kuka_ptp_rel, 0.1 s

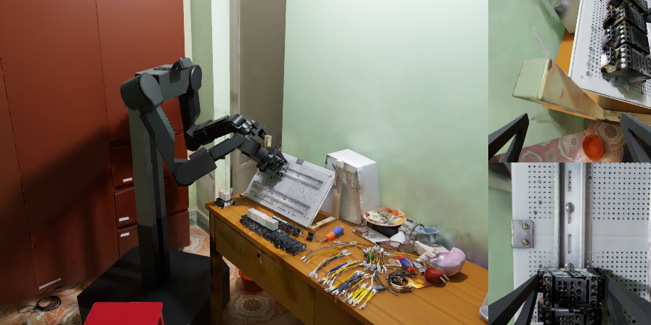R joints -25 -7 34 -92 -73 -60 17, 502 67 172, 69 42 -59, -34 -53 -78, 68. L joints -5 -19 -5 125 2 -14 -66, 373 216 205, 78 -3 -62, -35 -85 -39, 99. Camera 970 -1741 874, -31 89 -34, 94 33 0

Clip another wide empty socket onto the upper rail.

R: PTP_REL {A1 -0.42, A2 0.73, A3 0.72, A4 0.10, A5 -1.11, A6 0.10, A7 -0.39}
R: GRIP(55.0)
